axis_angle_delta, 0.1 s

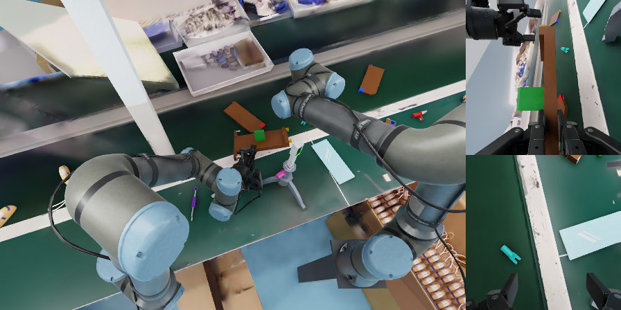R 551 -271 132, -6 -35 -94, -99 -12 11, 88. L 416 -31 102, 87 -43 -24, -35 -19 -92, 18. Camera -80 39 1008, 46 1 -89, -1 -100 -2

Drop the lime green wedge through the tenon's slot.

right position: 0.4 -10.7 0.0; rotation: -0.73 -0.56 0.40 9.4
left position: 0.0 0.0 0.0; rotation: 0.51 -0.86 -0.09 0.1; gripper: 0.0
